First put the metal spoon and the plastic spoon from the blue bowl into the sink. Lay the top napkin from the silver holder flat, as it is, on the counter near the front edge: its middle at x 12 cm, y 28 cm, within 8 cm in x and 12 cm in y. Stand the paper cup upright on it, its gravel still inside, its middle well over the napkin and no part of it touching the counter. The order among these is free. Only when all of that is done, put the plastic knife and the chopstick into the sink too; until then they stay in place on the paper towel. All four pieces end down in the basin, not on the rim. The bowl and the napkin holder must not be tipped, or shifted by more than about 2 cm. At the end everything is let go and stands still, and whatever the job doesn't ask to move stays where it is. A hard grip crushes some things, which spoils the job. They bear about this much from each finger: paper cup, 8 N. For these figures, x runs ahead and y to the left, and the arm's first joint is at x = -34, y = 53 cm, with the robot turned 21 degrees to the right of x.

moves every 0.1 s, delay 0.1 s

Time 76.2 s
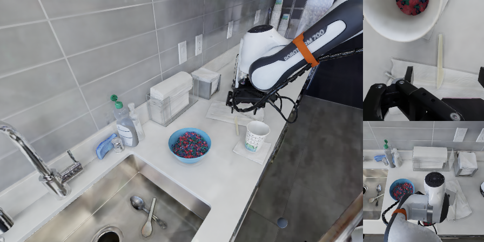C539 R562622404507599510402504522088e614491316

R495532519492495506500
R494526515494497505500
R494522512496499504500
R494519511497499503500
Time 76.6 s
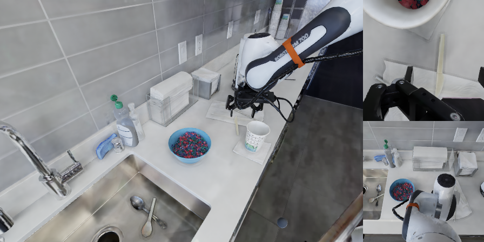C539 R563629407503600503401503517088e615495324

R494517511498499503500
R495517511498499503500
R496518511498500503500
R497517511499500503500
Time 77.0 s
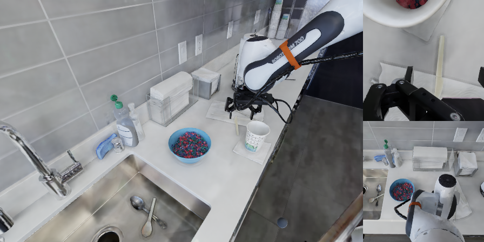C539 R563632407502600501401502516088e615497327

R497514511
R498512511
R498509511
R498508510
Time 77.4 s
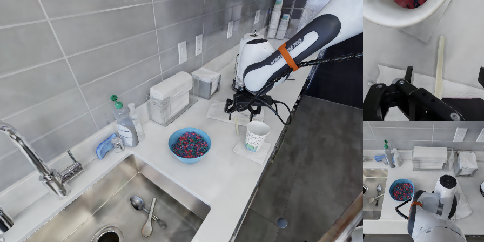C539 R562634408502600500401502516088e615498329

R498508510
R498508510
R498508509
R499507507
